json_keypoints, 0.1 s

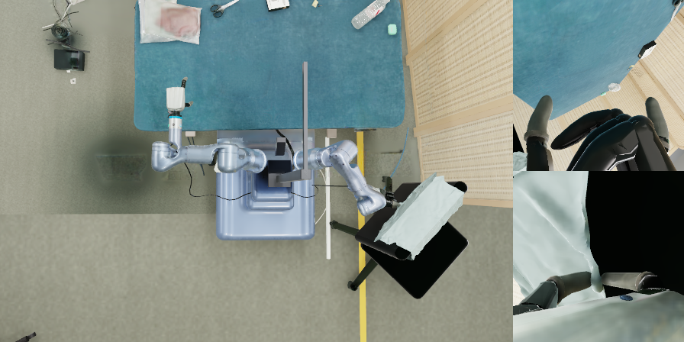R -218 -623 81, -45 -80 40, -20 -35 -92, 8, tips 0 100 110, -14 113 139, -27 84 109, -35 83 78, -49 86 64. L 320 411 205, 47 -67 -57, 85 18 50, 98, tips 30 66 140, 39 151 145, 49 71 98, 49 79 70, 61 81 55. Camera -123 196 1939, 4 -6 -100, -1 -100 6
{"right": {"points": [-164.2, -526.9, 33.2, -215.6, -617.9, 93.8, -221.1, -627.5, 68.2], "thumb": [-0.3, 100.2, 109.9], "index": [-13.9, 113.3, 139.3], "middle": [-27.3, 83.9, 108.7], "ring": [-35.5, 82.8, 78.0], "little": [-49.4, 86.5, 64.0]}, "left": {"points": [263.2, 491.0, 273.4, 370.2, 421.2, 234.2, 270.0, 400.1, 175.6], "thumb": [29.6, 66.3, 139.9], "index": [38.8, 151.4, 144.7], "middle": [48.8, 70.6, 97.5], "ring": [49.4, 79.1, 70.0], "little": [60.5, 81.4, 54.8]}}

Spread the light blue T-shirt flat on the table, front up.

{"right": {"points": [-156.1, -527.1, 66.8, -208.0, -619.1, 124.7, -212.1, -626.2, 106.4]}}
